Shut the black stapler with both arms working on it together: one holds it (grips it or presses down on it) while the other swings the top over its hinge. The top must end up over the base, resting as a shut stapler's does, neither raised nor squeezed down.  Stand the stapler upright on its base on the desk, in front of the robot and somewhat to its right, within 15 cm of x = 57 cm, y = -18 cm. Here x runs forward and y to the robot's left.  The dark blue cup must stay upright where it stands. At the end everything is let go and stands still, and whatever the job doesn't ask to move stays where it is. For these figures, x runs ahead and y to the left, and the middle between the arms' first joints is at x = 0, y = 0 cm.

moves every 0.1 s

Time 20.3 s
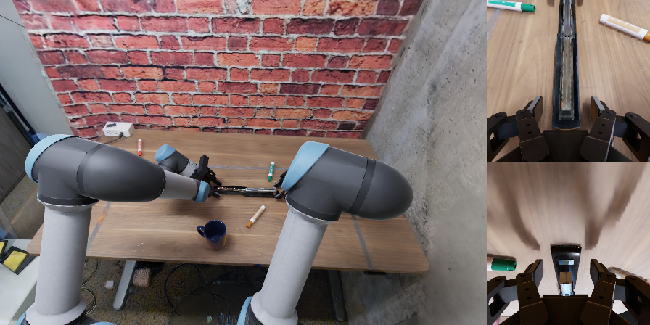C545 R543719422436577502498500400056 L482720423569572498498500400058

R495504499 L494500499
R496504499 L494500499500500498500
R496503499 L495501499
R497503499 L496501500
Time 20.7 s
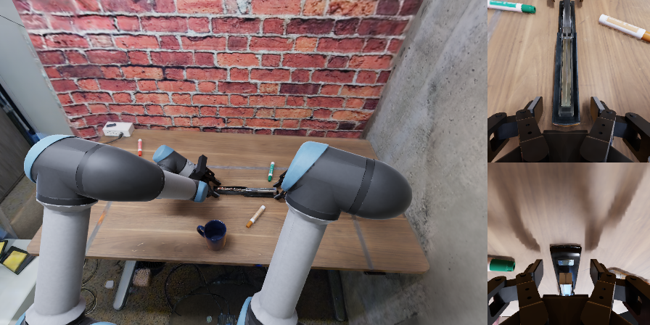C545 R543720422436577502498500400056 L481720423570571498497500400058

R497502499 L497501500
R498502499 L497501500
R498502499 L498500500
R498502499 L498500500
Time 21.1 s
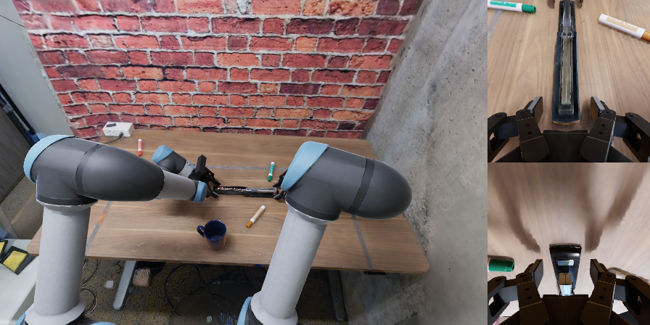C545 R542720422436577501498500400056 L480720423571571498497500400058

R499501499
R499501500
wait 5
R501500501 L501500500
R502500501 L502500500
R503501501 L503500500
R504501501 L503500500
R504501501 L503500500
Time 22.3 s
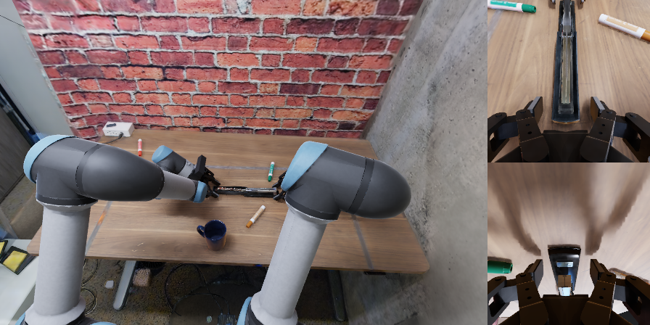C545 R542721422435576501498500400056 L480720423571571498498500400058

R504501501500500499460 L503501501500500500460
R504501501500500499460 L502501501500500500460
R503500501500500499460 L501501501500500500460
R503500501
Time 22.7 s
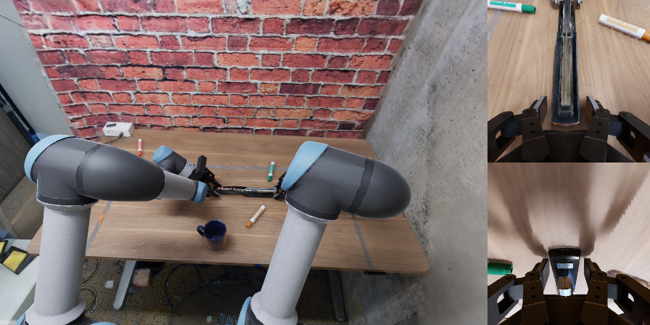C545 R542721422436577501498500400039 L480720423571571498498500400041

R502500501500500500460 L501500501500500500460
R502500501500500500464 L501500501500500500467
R501500501500500500464 L500500500500500500471
R501500500500500500464 L500500500500500500471
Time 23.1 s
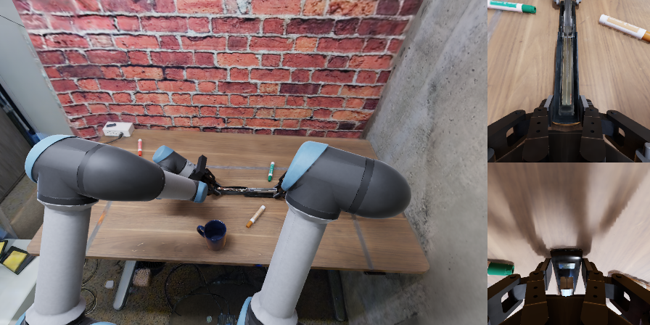C545 R543721422436577501498500400036 L481720423571571498498500400029

L500500500500500500471
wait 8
L500492500500499508490
L500484500500499517490
L501476500500499525490
L502470500501500530490
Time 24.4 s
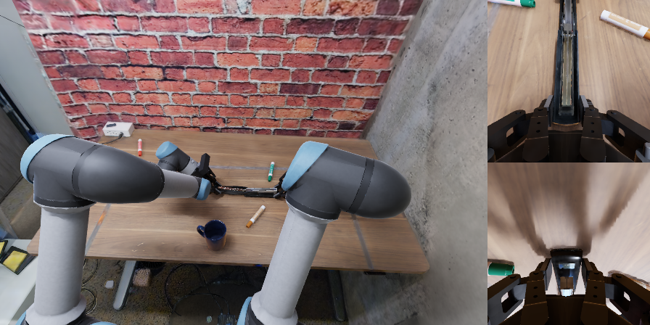C545 R543721422436577501498500400036 L481718423562578499498500400029

L504466500501500533490
L505464500501500534490
L508463499501500534490
L510463499502500534490
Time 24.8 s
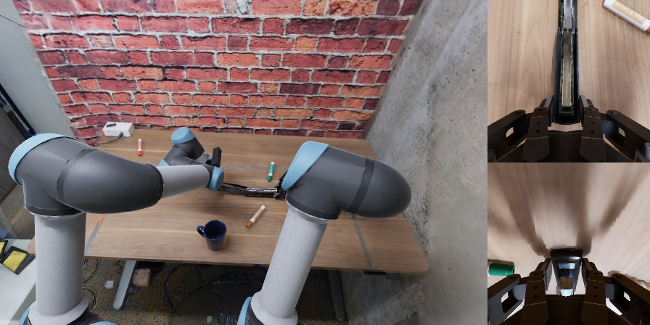C545 R543721422436577501498500400036 L482711423538592498498499400029

L513464499502500535490
L515465499502501535490
L518466499502501535490
L520467499502501535490
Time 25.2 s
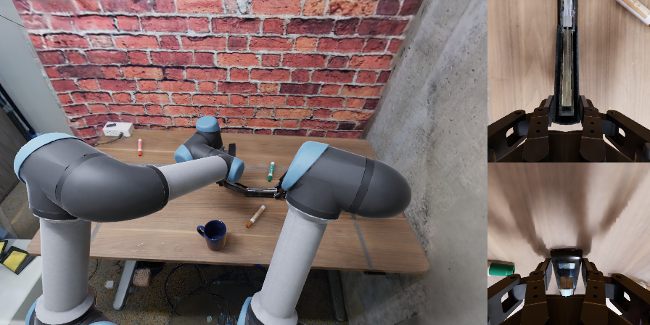C545 R543721422436577501498500400036 L484704423514599499498499400029

L522468499502501534490
L524469499501500534490
L526472499501500534490
L527474499501500535490
